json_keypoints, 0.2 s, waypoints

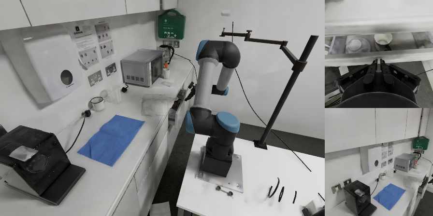R 309 -598 -68, 55 -4 -83, -7 -100 0, 10. Camera 112 657 707, 27 -77 -58, -94 -33 0
{"arm": {"points": [242.5, -593.8, 31.5, 309.9, -583.3, -68.4, 307.9, -613.6, -68.3]}}

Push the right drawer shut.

{"arm": {"points": [263.7, -593.7, 24.1, 336.7, -582.4, -71.7, 334.9, -612.7, -71.8]}}
